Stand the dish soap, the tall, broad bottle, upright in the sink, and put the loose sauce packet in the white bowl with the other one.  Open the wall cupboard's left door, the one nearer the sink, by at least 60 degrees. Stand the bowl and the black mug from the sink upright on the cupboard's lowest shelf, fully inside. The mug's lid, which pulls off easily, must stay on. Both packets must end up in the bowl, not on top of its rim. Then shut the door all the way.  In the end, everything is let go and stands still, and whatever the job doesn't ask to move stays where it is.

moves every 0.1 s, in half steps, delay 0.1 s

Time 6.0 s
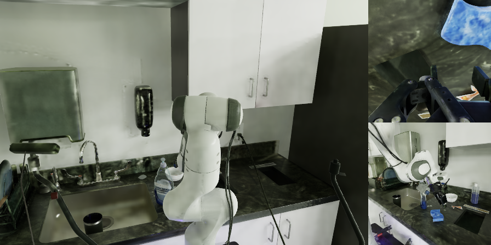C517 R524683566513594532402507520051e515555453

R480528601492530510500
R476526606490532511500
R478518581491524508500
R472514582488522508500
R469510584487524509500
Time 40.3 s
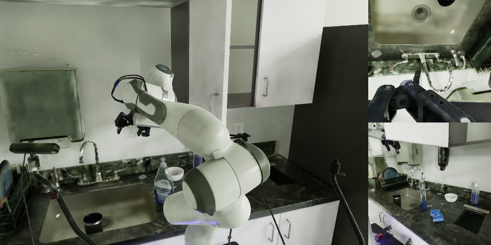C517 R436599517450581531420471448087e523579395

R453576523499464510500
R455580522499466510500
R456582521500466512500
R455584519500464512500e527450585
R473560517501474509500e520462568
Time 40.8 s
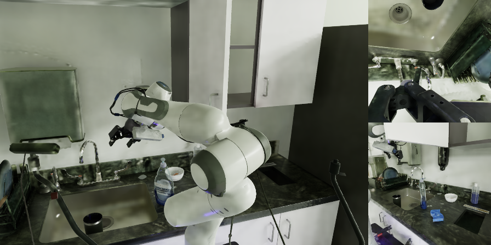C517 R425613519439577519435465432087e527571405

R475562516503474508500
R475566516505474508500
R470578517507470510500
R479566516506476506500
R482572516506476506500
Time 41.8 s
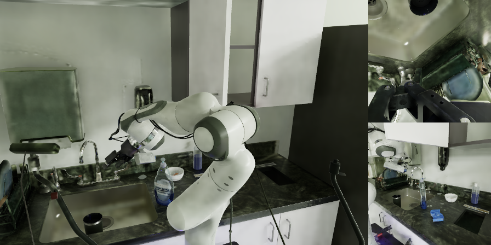C517 R413639520429570501463464414087e528560429

R486586516515474505500
R494572516514480503500
R496578517514480503500
R496580517517480504500
R498590516519478504500
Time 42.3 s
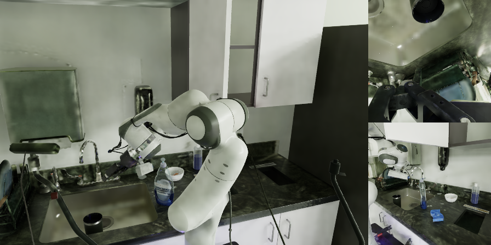C517 R410653520427568496476469408087e522557440

R501574516516482502500
R504580517514482500500
R504582517517482501500
R502588518521480503500
R502570518518484502500
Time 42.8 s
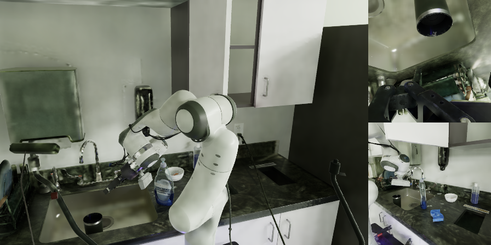C517 R409667519426567493488477404087e514555449

R503576519517484501500
R500578522518484502500
R498580523519482504500
R491578523517484504500
R485568521514486503500
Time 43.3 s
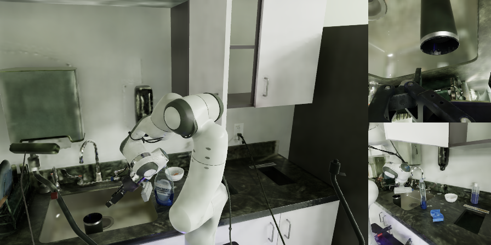C517 R410682518426567493497486401087e505556458

R480556520509490503500
R480544520509492503500
R484530520508494505500
R485520517505494504500
R485514517505496504500
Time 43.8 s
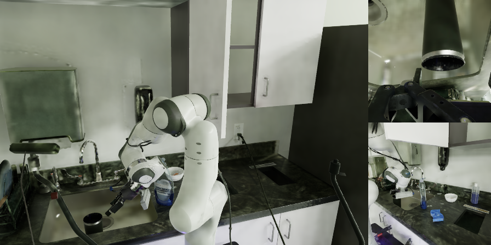C517 R408692519427568493501491400087e497558465

R485512517503496505500
R484514515503496505500
R485516514503496505500
R485518514
R488512515
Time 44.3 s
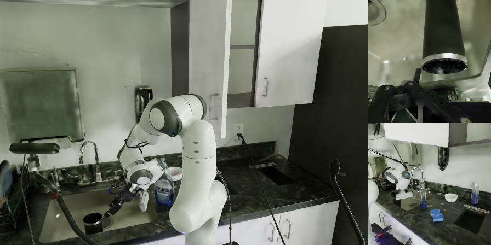C517 R406694519426567492502491400087e494559467

R491508515
R493502514
R495500515
R497498514
R497498514
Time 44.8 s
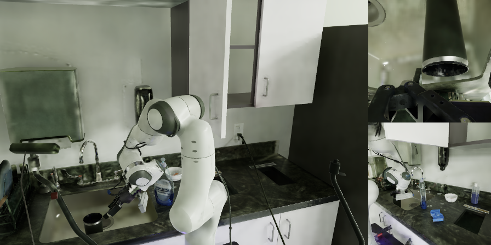C517 R405696519426567492503491400087e492559468

R497500514
R501502513
R503502512
R504502509
R503500505
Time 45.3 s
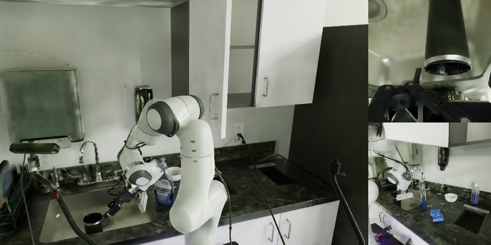C517 R404696520425566492504492400087e491560469

hold
hold
R500498496
R500498496
R500498496
R500498496
R500498496
R500498496
R500498496
R500498496
R500498496
R500498496
R501498497
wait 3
R488510496
R475522495
R461536494
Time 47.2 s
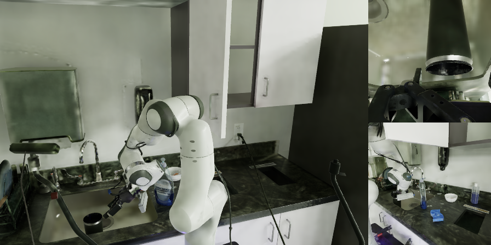C517 R404696520425565492503492400087e490560470

R453550497
R447560503
R448566508
R454562510
R463556512504500495500
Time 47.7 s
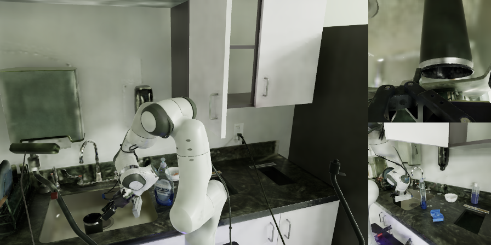C517 R396701518424564491504491400087e485563473

R470546512504500495500
R474540512504500495500
R476536511
R477536508
R477538508
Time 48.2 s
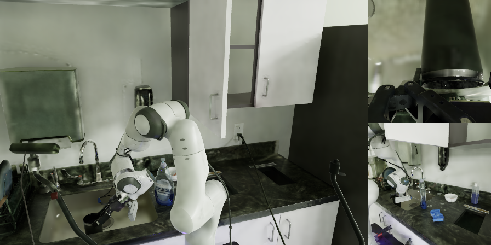C517 R391706518424565492504492400087e479566476

R477540508
R476540506
R474542505
R482536505
R487532506
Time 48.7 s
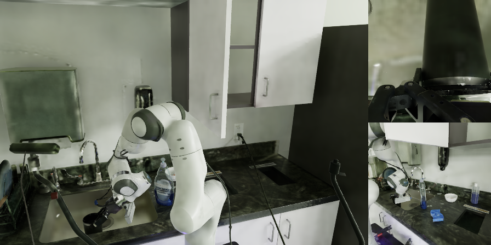C517 R388708518424564492504492400088e476568478

R493526507
R495522508
R498520508
R498520508
R497518507
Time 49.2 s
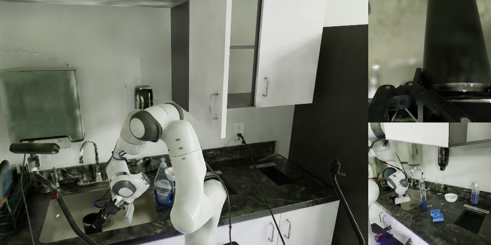C517 R387710518425565492504492400088e474570479

R498514504
R498508504502502499460
R499502503500502500460
R501498502500500500460
R503492501500500500460
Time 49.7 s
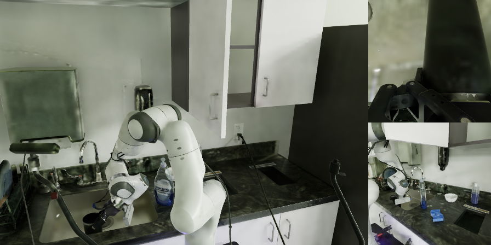C517 R386712519425566493504493400085e473571479

R504492500500500500460
R504492500500500500460
R504492500
R504492500
R504492500
R504492500
R504476500
R504460500
R503436498506500501490
R501410497508500505490
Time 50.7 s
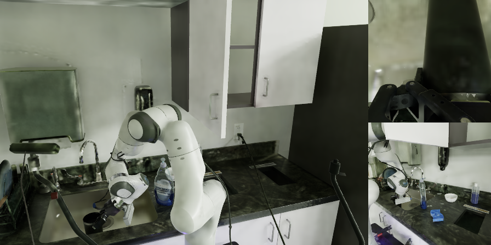C517 R387712520426567494503495400085e474570478

R499400491509498506490
R503402486509498506490
R510424482503498505490
R511446481
R511464481
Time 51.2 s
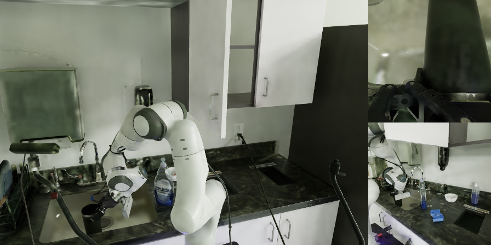C517 R385701521425566499503501400085e478566474

R510474482
R508478483
R506476484
R506476487
R504478488
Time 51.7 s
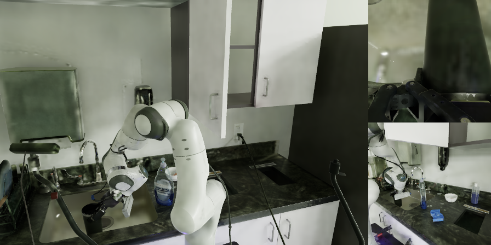C517 R386700520425566498503501400085e480565473

R502482492
R501492494
hold
R498504501
R498506504
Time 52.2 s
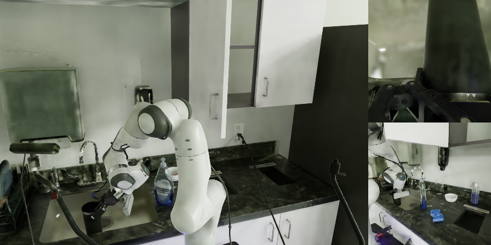C517 R387697518424565497504499400085e482563471

R496506505
R496506505
R497506507
R497506507
R497506507
R497506507
R497506507
R497506507
R497506507
R497504507
R496504505
R498502504
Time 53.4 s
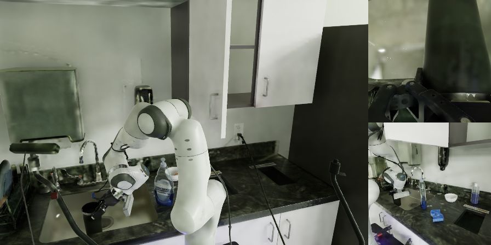C517 R387697518424565497504499400085e482563472

hold
hold
hold
hold
R500478500
R500456500
